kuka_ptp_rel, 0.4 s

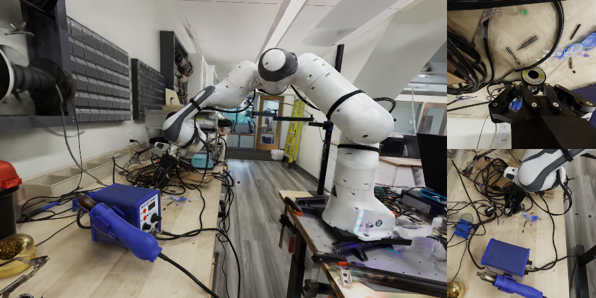R joints -29 46 18 -98 36 158 -87, 721 -134 27, 40 30 -87, -59 81 0, 39. Camera 417 566 361, 2 -98 -19, -100 -3 5

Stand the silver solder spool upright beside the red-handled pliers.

PTP_REL {A1 0.28, A2 -6.65, A3 1.03, A4 -7.51, A5 2.23, A6 2.29, A7 2.62}
GRIP(0.0)
